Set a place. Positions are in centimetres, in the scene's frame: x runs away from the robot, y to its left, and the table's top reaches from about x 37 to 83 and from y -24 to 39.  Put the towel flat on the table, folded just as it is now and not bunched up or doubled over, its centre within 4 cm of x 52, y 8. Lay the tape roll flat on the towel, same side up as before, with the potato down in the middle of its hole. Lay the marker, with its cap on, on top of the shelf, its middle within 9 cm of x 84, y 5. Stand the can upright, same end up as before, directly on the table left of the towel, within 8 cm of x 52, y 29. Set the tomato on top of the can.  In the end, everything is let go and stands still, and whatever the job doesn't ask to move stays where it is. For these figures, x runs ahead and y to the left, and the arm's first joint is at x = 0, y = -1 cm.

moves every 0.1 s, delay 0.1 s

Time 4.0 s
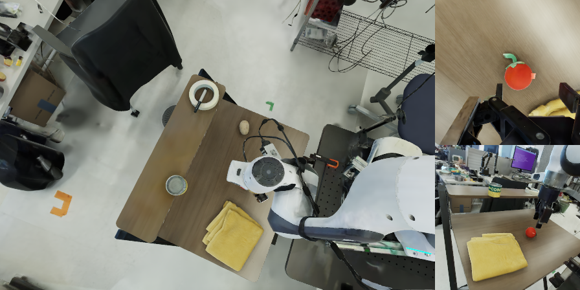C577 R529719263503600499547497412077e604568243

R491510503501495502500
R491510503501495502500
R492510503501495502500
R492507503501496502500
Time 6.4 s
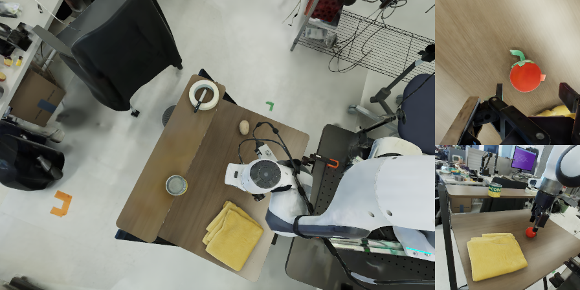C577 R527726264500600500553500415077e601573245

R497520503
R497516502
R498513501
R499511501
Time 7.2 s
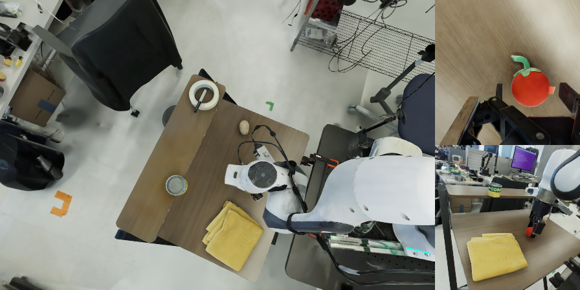C577 R527734264500600500553500415077e597578246

R499503501
hold
hold
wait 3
R500500500500500500460
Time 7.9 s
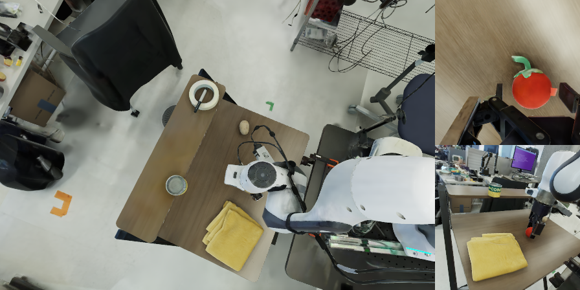C577 R527735265500600500553500415077e596579246

R500500500500500500460
R500500500500500500460
R500500500500500500460
R500500500500500500460
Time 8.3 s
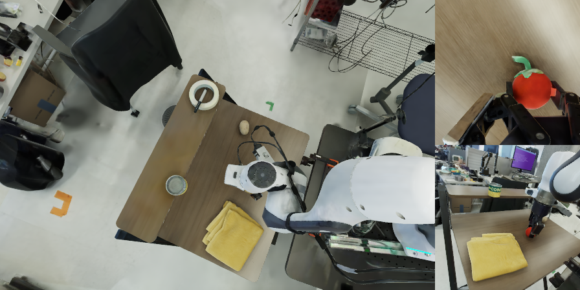C577 R527735265500600500553500415048e596579246

R500500500500500500460
R500500500500500500462
R500500500500500500462
R500500500500500500462
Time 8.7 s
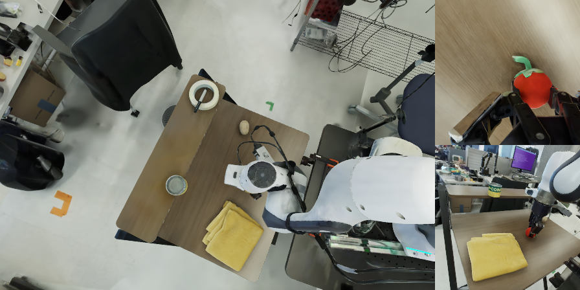C577 R527735265500600500553500415038e596579246

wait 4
R498488499500502500490
R496477498500504500490
R484472492500508500490
R474470485499513499490
R469472479499516498490
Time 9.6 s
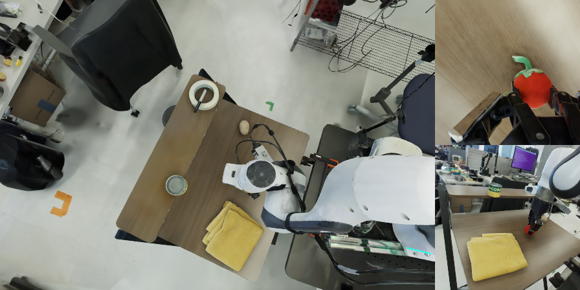C577 R523732265498600500551501414038e597578246

R463479474499517498490
R461486473499518497490
R459491475500519497490
R468497482500516497490
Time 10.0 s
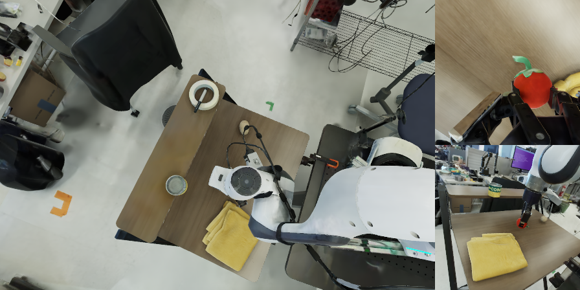C577 R512725259498600499538500408038e596578242

R466502483500516498490
R464505483500517498490
R459506481500518498490
R466505483501515497490
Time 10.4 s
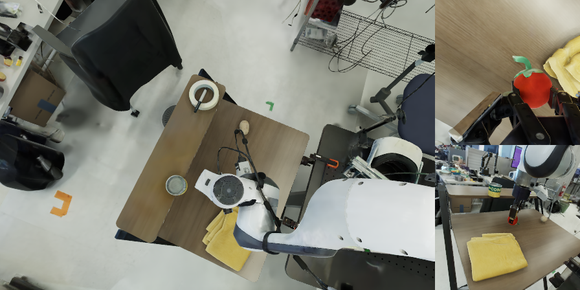C577 R502725254498600499525500403038e592583238

R467508482501514497490
R470510484500513498490
R472511485500513498490
R476511487500511498490
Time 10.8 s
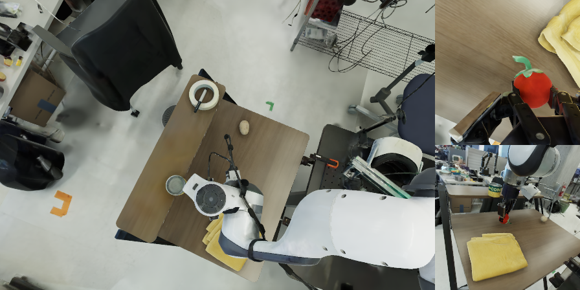C577 R493726249499600499514500401038e588591235

R484513490500509498490
R490513492500507498490
R494513494501505498490
R497511495501504498490
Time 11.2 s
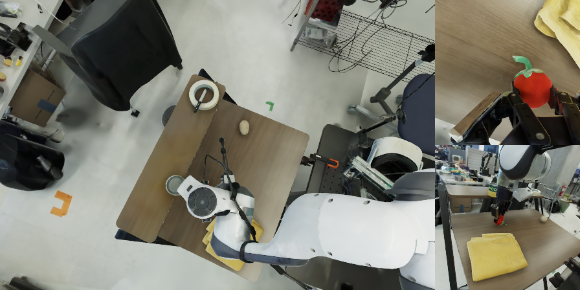C577 R488730248499600499508499400038e586597234

R498509494501504498490
R498508494500504498490
R498507494500504498490
R498506494500504498490
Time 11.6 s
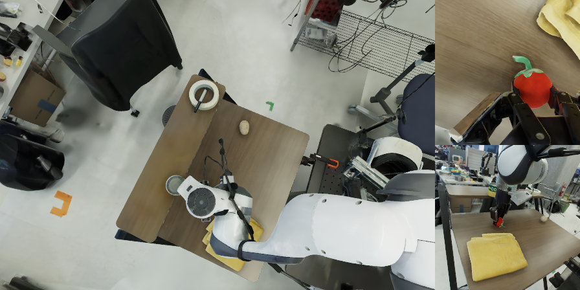C577 R488734248499600499506499400038e585600234

R498503494500503498490
R499501494500503498490
R499499494500503498490
R500498494500503498490
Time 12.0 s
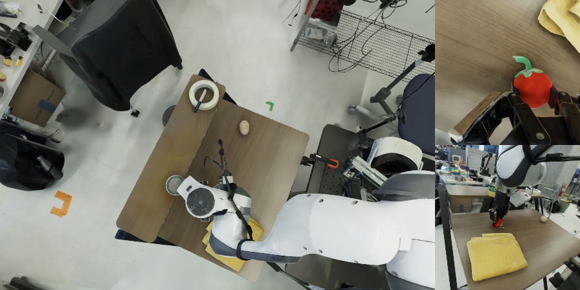C577 R487736248499600499506499400038e585602234

R501498494500503498490
R501498494500503498490
R501498494501502498490
R500499495
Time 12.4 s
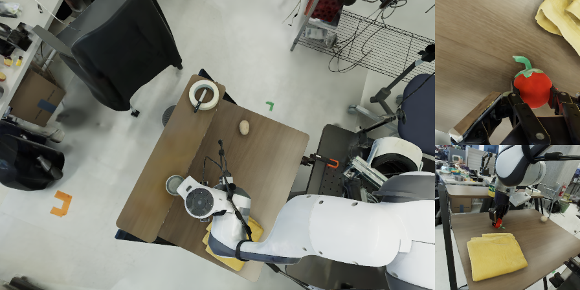C577 R487735247500600499504499400038e585602233

R500500497
hold
R501501502
R501500503
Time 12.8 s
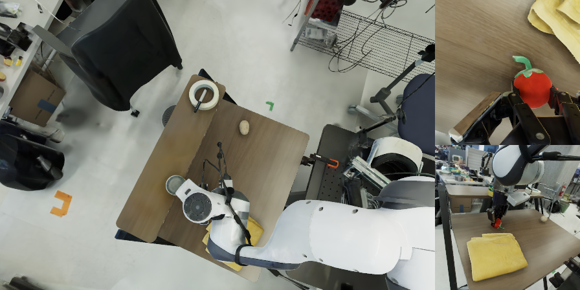C577 R487735246501600500504500400038e584602231

R500500502
hold
hold
hold
R500499500499500500534
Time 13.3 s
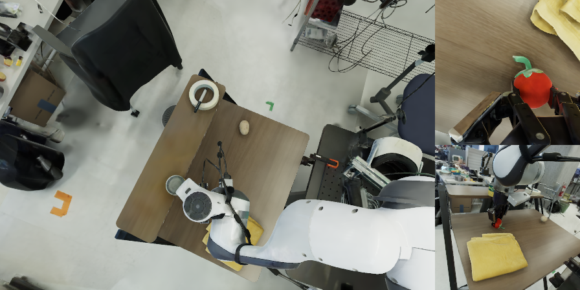C577 R487735247501600500504500400038e584602231

R500499500499500500534
R500499500499500500534
R500499499499500500525
R500499499499500500516
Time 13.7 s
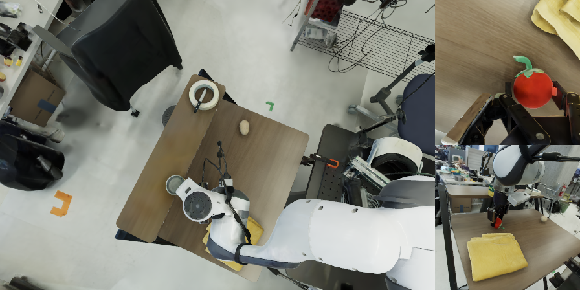C577 R487735247501600500503500400061e584602231

R500499498499500500506
R501488497499498500500
R501476496500496500500
R504470484500489500500
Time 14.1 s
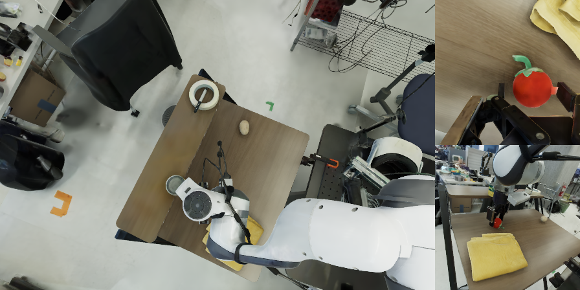C577 R487734246501600500503500400072e585602232

R508466472500483500500
R512472471501484499500
R517480466502482499500
R520486462503480499500
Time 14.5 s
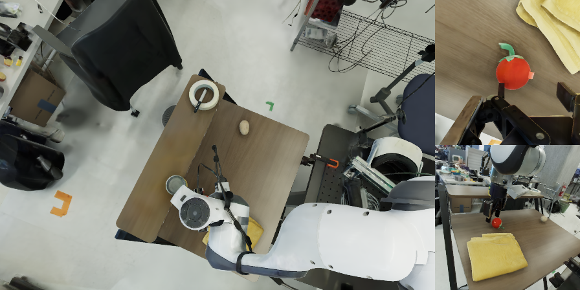C577 R485727239499600498515498401072e586597230

R520490464503480499500
R519493461503479500500
R517494460503478501500
R515495464502480501500
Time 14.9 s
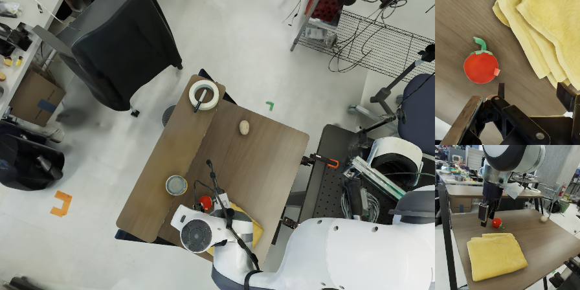C577 R488725227501600498533497406072e587594227

R515497463502479501518
R514498462503478502518
R513499466503480502515
R513500463503479502505
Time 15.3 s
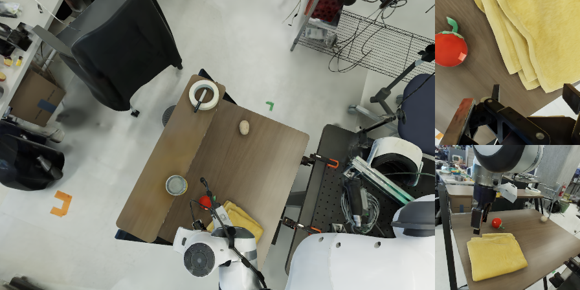C577 R491726214502600497550497413087e587592223

R513502461502478502500
R512502465502480503500
R511505463502479503500
R511508462502478503500
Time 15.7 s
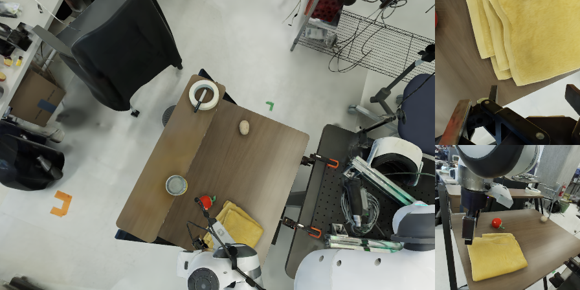C577 R493727201503600498565497424089e588592219

R510509465502479502500
R508514467502480503500
R506517472502482503500
R504518477502484503500
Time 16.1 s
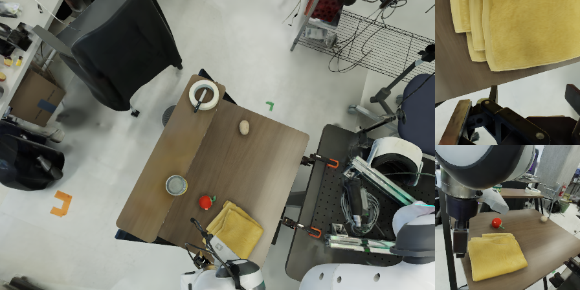C577 R496729190503600498578496437089e588593216

R502516483502487503500
R498516489502490503500
R496516494502492503500
R495515497502494503500
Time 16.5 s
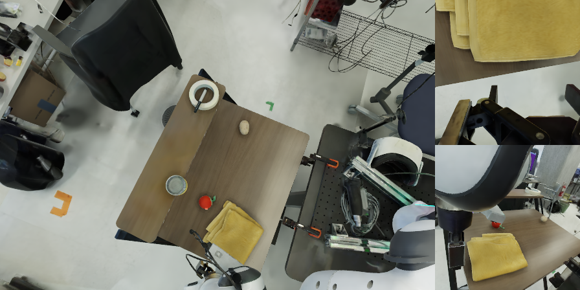C577 R499733184503600499584496446089e587596214

R495515498501495503500
R495514498501495503500
R495514498501496504500
R495514498501496504500
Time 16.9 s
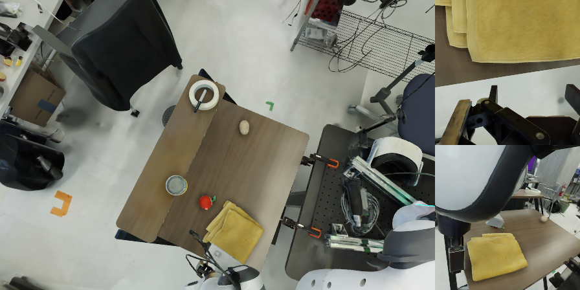C577 R498736184504600499585496447089e586598213

R495512498502496503500
R495508498502496503500
R495505498502496503500
R496503498502496503500
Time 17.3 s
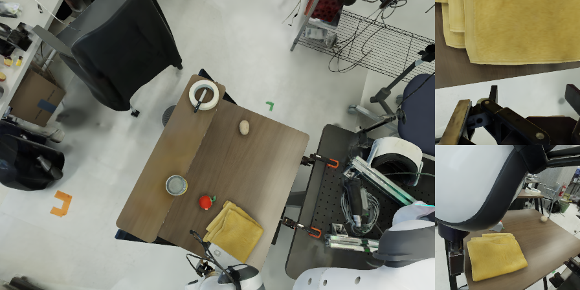C577 R498739184503600499585497448089e586600213

R496503498502496503500
R497503498501497503500
R497503498501497502500
R499503500
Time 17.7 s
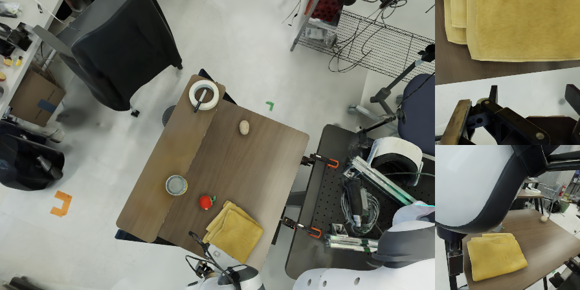C577 R498739183502600499586498449089e586601213

R499502502
R499500502
R499499502
hold
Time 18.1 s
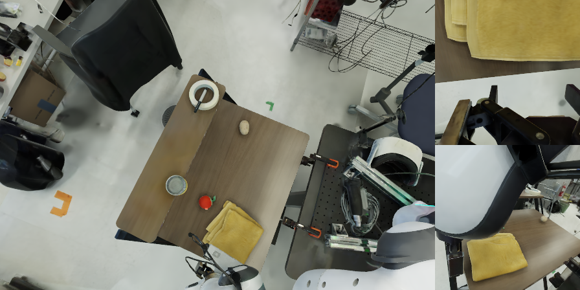C577 R497740183501600500587499451089e586601212

hold
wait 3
R511493509499501501500
R521487518499501502500
R531486528499499502500
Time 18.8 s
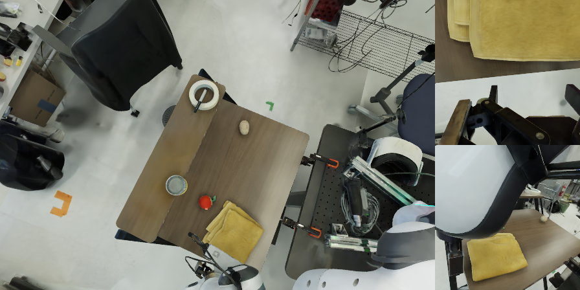C577 R497740184500600500587500451089e586600213

R539485535499498501500
R543485540499496500500
R545486542499495500500
R540487534499495499500
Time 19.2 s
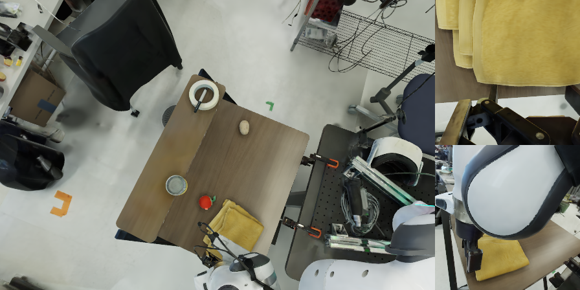C577 R503739193497600500588502453089e588593217

R540488533499495499500
R539489533499495499500
R535490527498495499500
R535490530498495499500
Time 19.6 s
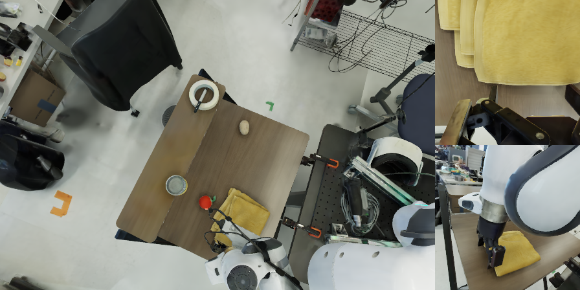C577 R511738204497600500590502457089e589587222

R536490533498495500500
R532490527498495500500
R533490529498495499500
R534490531499495499500
